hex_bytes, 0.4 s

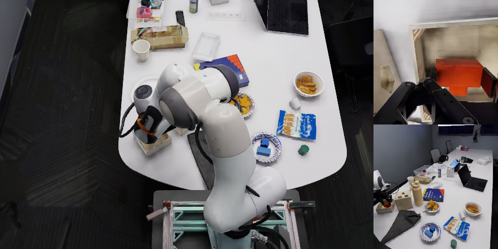R -142 1321 644, 3 100 -2, -88 2 -47, 58. Camera 1378, 1 89 46, 100 -1 0

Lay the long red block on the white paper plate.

60F8515CD8077E38AFCBA
